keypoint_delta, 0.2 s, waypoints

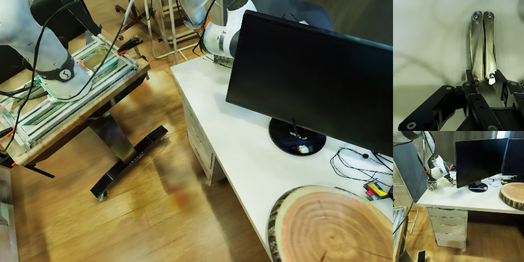R 304 712 648, 51 86 -3, -27 12 -96, 31. Camera 733, -1 89 45, 100 1 0

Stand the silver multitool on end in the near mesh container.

R498466500490506470506498529
